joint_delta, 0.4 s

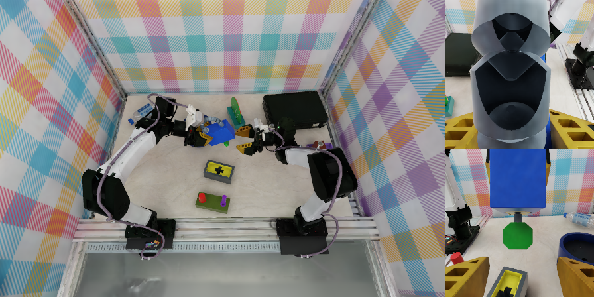R joints 15 94 40 53 -76 2, 293 -54 224, -3 100 -1, 100 3 -6, 58. L joints -19 84 71 -33 62 40, 288 55 282, 2 -94 -34, -100 -4 6, 40. Camera -172 1 967, 50 1 -87, -1 -100 -1

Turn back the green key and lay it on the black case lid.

R506508502514495508501 L500503502496495502461
